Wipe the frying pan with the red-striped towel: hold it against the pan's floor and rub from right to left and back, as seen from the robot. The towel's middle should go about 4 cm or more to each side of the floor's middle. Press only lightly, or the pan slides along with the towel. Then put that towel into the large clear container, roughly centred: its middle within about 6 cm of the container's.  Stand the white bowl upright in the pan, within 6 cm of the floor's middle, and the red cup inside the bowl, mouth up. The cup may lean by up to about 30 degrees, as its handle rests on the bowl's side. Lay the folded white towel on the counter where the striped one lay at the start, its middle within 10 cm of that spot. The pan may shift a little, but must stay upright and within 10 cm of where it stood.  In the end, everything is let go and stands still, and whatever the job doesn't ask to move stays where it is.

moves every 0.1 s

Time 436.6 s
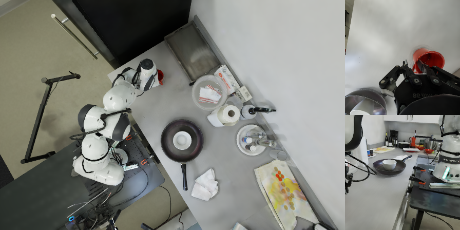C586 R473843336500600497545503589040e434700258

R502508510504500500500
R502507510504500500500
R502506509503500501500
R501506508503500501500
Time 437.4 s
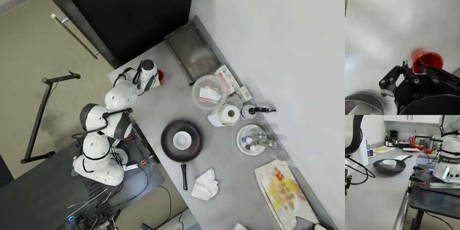C586 R473845339500600499546500589040e435702259

hold
hold
hold
R499499499
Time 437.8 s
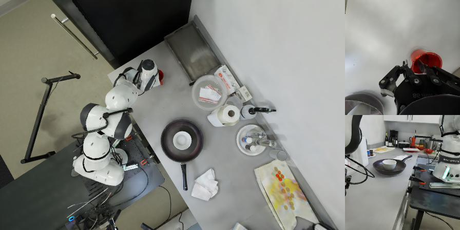C586 R473845339500600500545500589040e436702259

R499499498
R499499498
R499499498
R499499498
R499499498
R499499498500500500460
R499499498500500500460
R499499498500500500464
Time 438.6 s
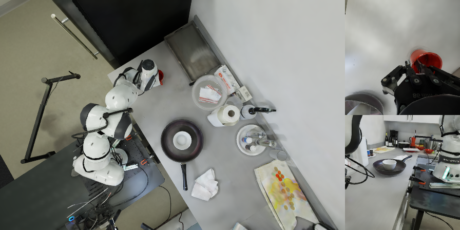C586 R473845339500600500545500589021e435702259

R499499498500500500474
R499499498500500500484
R499499498500500500493
R498501497499500500495
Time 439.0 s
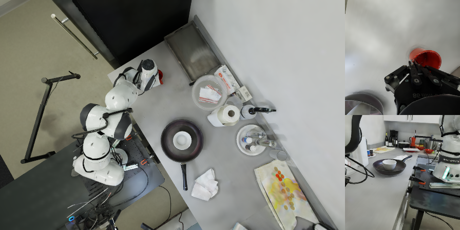C586 R473845340500600500545500589005e435702259

R498501497499500500495
R499501497499500500495
R499501497
R499501497
R499501497
R499501498
R499487498
R499472498
R501451497
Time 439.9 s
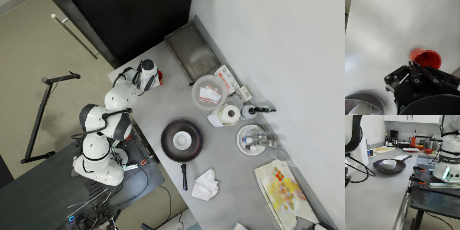C586 R472843338499600499545501589005e435700258

R504432497
R507426495
R508428492
R507449492
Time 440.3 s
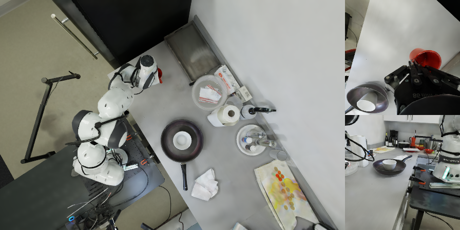C586 R473825337499600499546501589005e432692251

R506470495
R505486498
R505494500
R506494502
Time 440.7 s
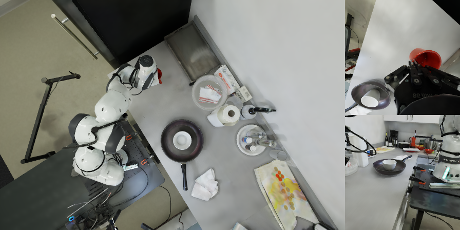C586 R473822335498600499546502589005e431689247

R507493504
R507492505
R506493505
R505494505
